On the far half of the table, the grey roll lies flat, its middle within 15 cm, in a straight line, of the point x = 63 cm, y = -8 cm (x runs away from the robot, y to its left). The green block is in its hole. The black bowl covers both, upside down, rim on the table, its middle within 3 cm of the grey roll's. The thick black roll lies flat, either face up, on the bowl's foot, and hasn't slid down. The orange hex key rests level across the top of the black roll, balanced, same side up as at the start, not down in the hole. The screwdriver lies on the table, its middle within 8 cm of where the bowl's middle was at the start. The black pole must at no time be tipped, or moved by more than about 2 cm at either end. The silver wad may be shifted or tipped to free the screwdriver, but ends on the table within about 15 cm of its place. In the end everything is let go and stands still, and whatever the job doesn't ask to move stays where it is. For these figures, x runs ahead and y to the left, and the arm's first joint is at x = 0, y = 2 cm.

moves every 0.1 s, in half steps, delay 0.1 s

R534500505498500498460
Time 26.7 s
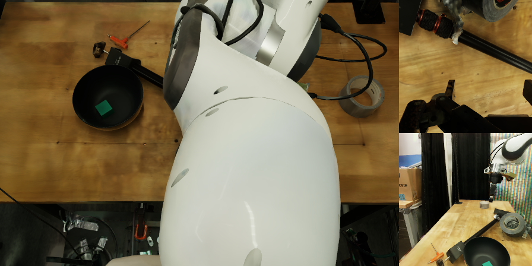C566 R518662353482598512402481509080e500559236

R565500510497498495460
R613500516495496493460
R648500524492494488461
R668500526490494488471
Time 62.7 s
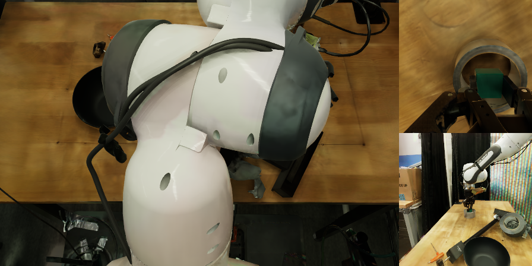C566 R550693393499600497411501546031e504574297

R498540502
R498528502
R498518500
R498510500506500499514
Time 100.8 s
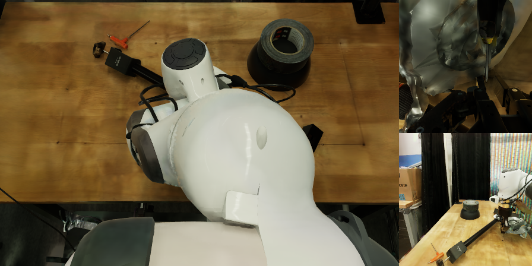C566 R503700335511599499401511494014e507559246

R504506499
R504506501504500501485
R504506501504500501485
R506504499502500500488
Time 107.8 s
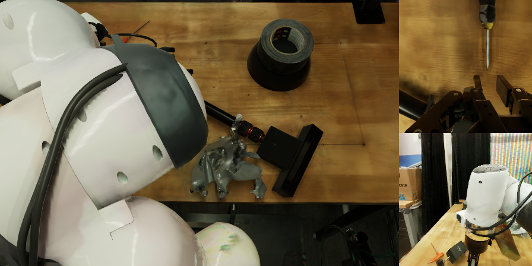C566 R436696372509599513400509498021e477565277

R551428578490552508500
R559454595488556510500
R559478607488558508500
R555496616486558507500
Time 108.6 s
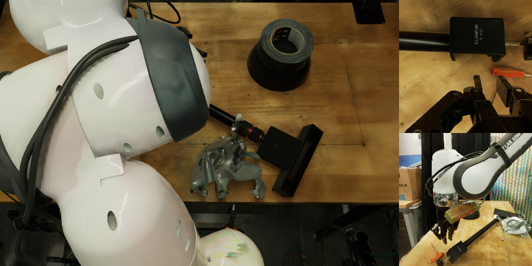C566 R454685404501600504416499555021e476573291

R512508556491526502500
R500500527492512500500
R492494507494504501500
R493488496494502501500
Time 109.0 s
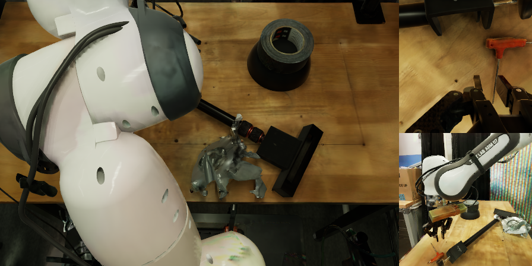C566 R457688412500600503422499563021e474578299

R496486491494502501500
R496486489494502501500
R498490491
R499494494
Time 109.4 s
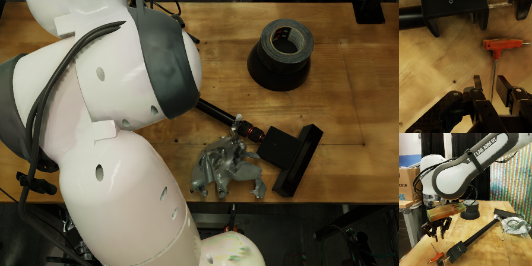C566 R456687412500600501423499564021e474579299

R501496494
R501498496
hold
hold
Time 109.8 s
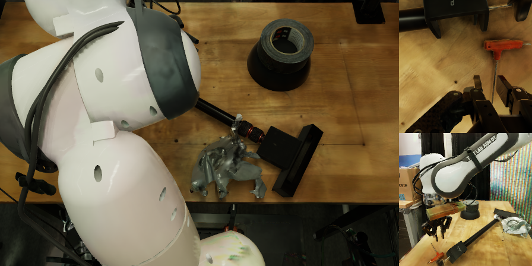C566 R456687411500600500423500564021e474579299

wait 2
R488524516
R477548532500502500500
R475570538
R477586538
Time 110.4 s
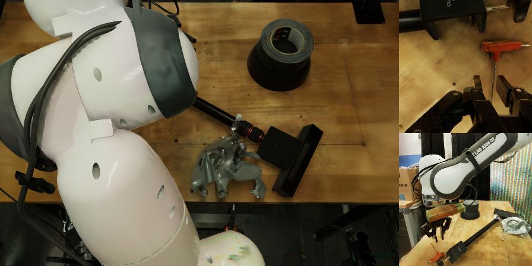C566 R455689412500600499424500564021e473580300

R485580533
R489568530
R492548527
R495532525506502501500
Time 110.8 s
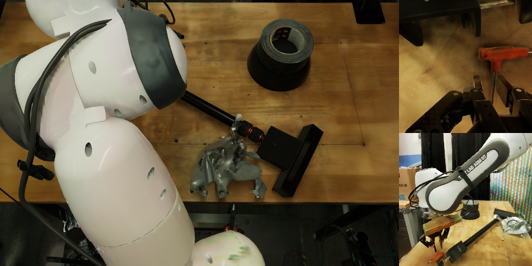C566 R453700414501600497424503565021e470586305

R495518522506502501500
R496512520506500501500
R496508520505500503478
R496508520505500503478
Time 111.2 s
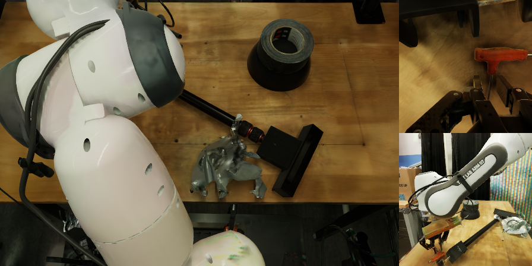C566 R453702414501600497424503565020e470587306

R496510518505500503481
R496510518506500501490
R497510516
R497510512
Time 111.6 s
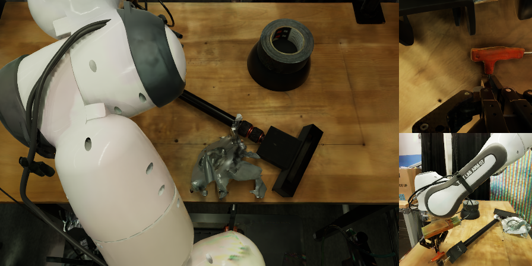C566 R452702415500600499424501565002e470587307

R500510508
R501510504
R502508500
R502508500
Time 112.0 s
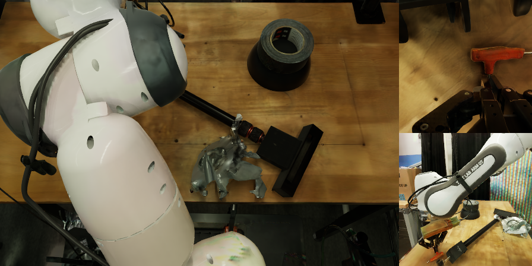C566 R452701417500600500424500565002e470587307

R502508500
R502508498
R502508498
R502508498
R502508498
R502508498
R502508498
R502508498
R502508498
R502500498
R502490498
R509468498
R515448495
R550422484
R584402469
R621386450
R642382430494498499498
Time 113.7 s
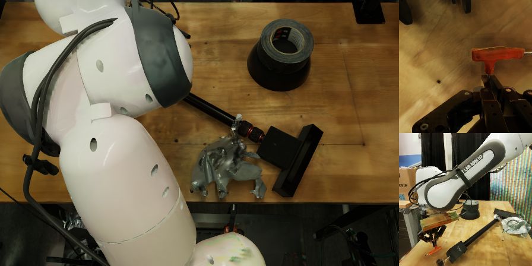C566 R458695419500600503425498566002e473585306

R654388414492502498498
R656398405492504500498
R654410402492506500498
R652420402492508500498
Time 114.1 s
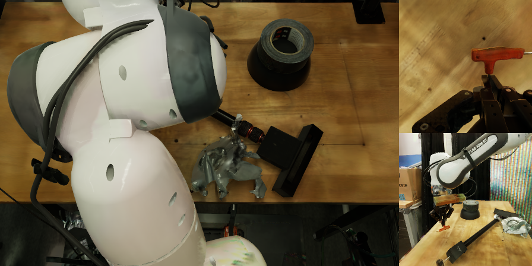C566 R480681416500600503428498570002e481577299

R652430402492510500498
R650434403494512501498
R650440403494510501498
R649444405494510501498
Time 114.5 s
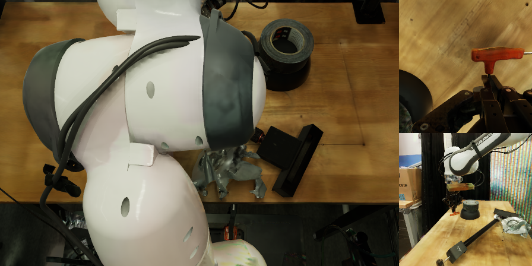C566 R508671408501600503436498577002e490570291

R649450405494508501498
R647456407493506503498
R647466409493504503498
R646472411493504503498
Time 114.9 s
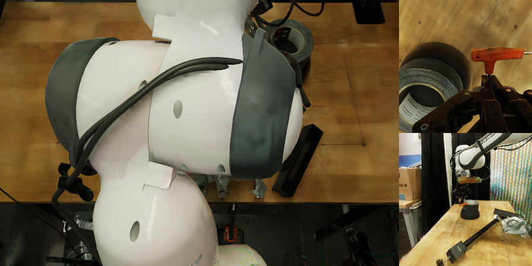C566 R530667401501600503441499581002e495567287

R626478419493502503498
R603480428493500505498
R555482444495498505498
R517484461495496505498
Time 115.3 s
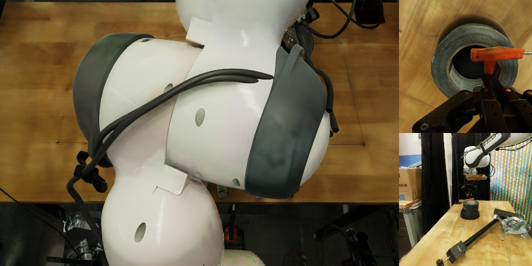C566 R553665393503600502445500583002e500567286

R490484471495494505498
R481484475495494505498
R483484476495494505498
R483484474495494505498
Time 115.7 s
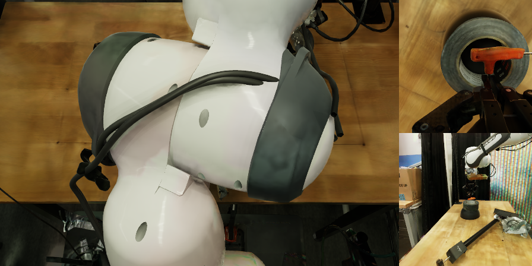C566 R554665391502600501445500583002e501567286

R489484477497496505498
R494486482
R497492487
R498498491
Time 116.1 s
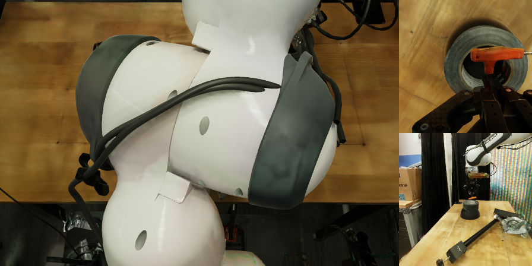C566 R553663389500600500443500582002e501566284

R499506496
R498508498
R500506500
hold
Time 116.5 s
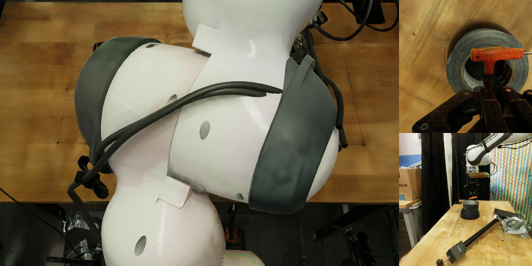C566 R553663388500600499443500582002e501566283

R503500503
R503500503
R503500505
R501500504
R501500504
R501500504
R501500504
R501500504
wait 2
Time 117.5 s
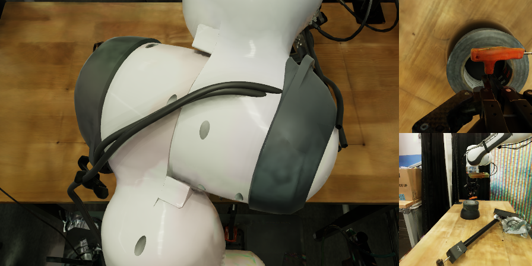C566 R553663389500600500443500582002e501566284

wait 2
R494520499502500498498
R487540495505500497498
R487550493
R488552491
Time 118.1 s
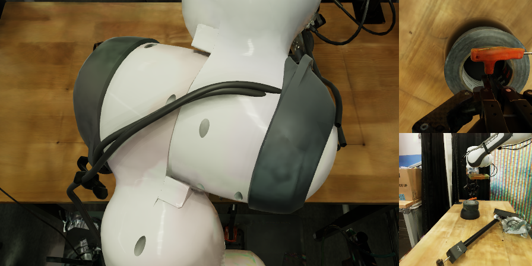C566 R552667389501600502443499582002e501566284

R493542494
R496534499
R498522502
R497514503
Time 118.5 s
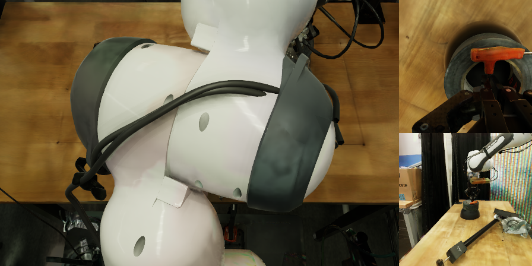C566 R552672387502600502443500582002e500566284

R499510506
R498508508
R498506508502502500518
R498506508502502500518
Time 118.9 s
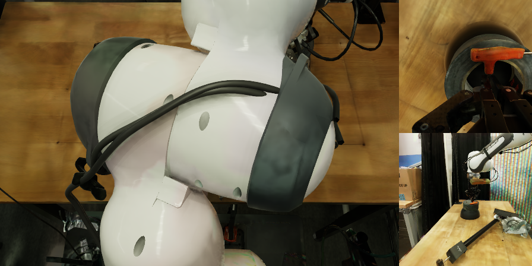C566 R552673387502600502443499582003e500566284

R499506506500502502517
R499506504500502502508
R502494502
R503482503
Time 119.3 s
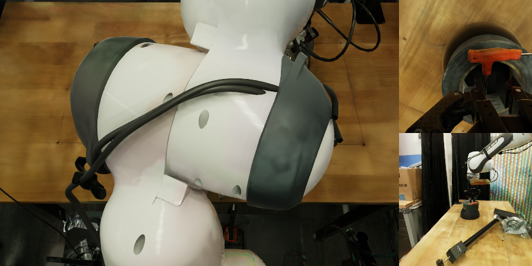C566 R551673388501600502443499582020e500566284

R503460503
R503440503
R503410495
R505386485
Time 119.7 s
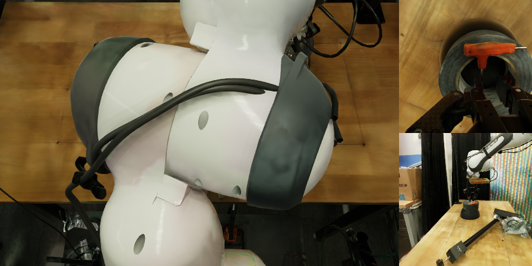C566 R551670390502600504443498582020e500566283

R536380459496500501540
R567386435494500499540
R597404412494502499540
R611422401492500498540
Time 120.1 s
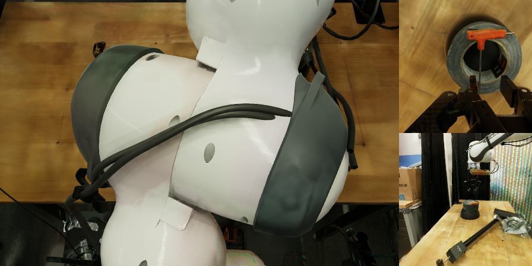C566 R556656388501600505444496583035e502564278

R607436404492498498540
R595446412492496498532
R559460437492494498523
R527472459492494498515
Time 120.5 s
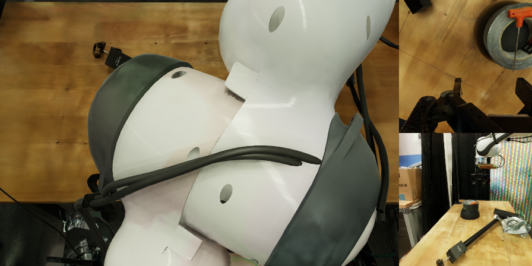C566 R572647376501600506445496584070e505562273

R505482475492494498506
R500486480492494498500
R500486480492496498500
R500486480492496498500
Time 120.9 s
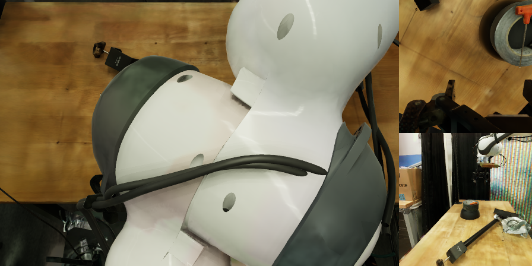C566 R575646374501600505444496583080e506562272

R499486484494496499500
R500488490
R499492494
R501498496
